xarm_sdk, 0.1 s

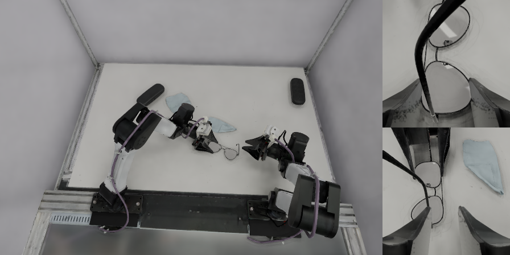R 235 -202 101, 47 87 -15, 88 -48 -2, 29. L 263 -74 18, -37 -90 -23, -93 38 0, 49. Camera -182 -12 960, 49 4 -87, 5 -100 -2
right.set_servo_cartesian([235.2, -202.3, 101.4, -172.4, -81.5, 54.1])
right.set_gripper_position(270)
left.set_servo_cartesian([263.2, -74.2, 17.5, 179.8, -76.6, -111.9])
left.set_gripper_position(459)

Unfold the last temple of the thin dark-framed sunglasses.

right.set_servo_cartesian([235.5, -202.2, 102.0, -174.5, -81.6, 56.6])
right.set_gripper_position(278)
left.set_servo_cartesian([267.6, -70.4, 12.9, 177.3, -75.6, -108.0])
left.set_gripper_position(64)
